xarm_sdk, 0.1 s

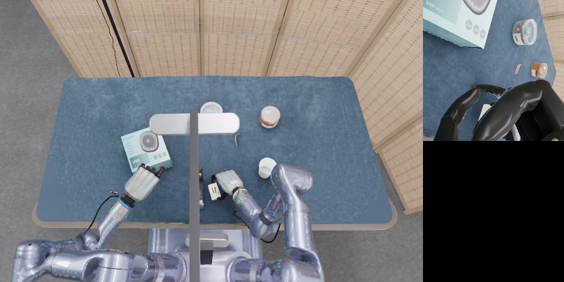R 308 -18 56, -24 57 -79, 94 35 -3, 53, tips -14 86 127, -25 129 146, -31 83 98, -43 82 79, -60 84 69. L 329 201 206, 58 -42 -70, 50 -49 72, 37, tips 0 86 126, 14 117 154, 20 80 97, 33 82 79, 48 86 68. Camera 16 -7 1215, 40 2 -91, 4 -100 0
right.set_servo_cartesian([307.6, -17.6, 55.5, -178.0, -38.0, 109.4])
right.set_gripper_position(439)
right.move_thumb(-13.5, 86.4, 127.0)
right.move_index(-25.5, 129.1, 146.4)
right.move_middle(-31.1, 82.6, 97.9)
right.move_ring(-43.3, 81.5, 79.1)
right.move_little(-59.6, 83.9, 69.4)
left.set_servo_cartesian([328.9, 201.0, 205.6, 134.2, -3.9, 50.0])
left.set_gripper_position(304)
left.move_thumb(-0.2, 85.9, 125.6)
left.move_index(14.3, 116.9, 153.6)
left.move_middle(20.4, 80.3, 97.4)
left.move_ring(32.6, 81.5, 78.5)
left.move_little(47.8, 86.3, 67.7)

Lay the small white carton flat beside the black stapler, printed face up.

right.set_servo_cartesian([305.1, -18.4, 43.3, -178.9, -36.7, 108.9])
right.set_gripper_position(63)
right.move_thumb(-13.5, 86.3, 127.1)
right.move_index(-25.5, 129.0, 146.4)
left.set_servo_cartesian([328.4, 201.5, 205.1, 134.3, -3.9, 50.0])
left.set_gripper_position(355)
left.move_thumb(-0.3, 86.3, 124.8)
